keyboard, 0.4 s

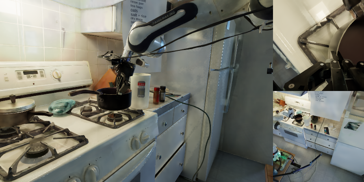R -78 193 792, -28 96 0, -36 -11 93, 4. Camera 317, 1 20 98, 100 -5 0

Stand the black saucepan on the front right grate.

> f1 x4
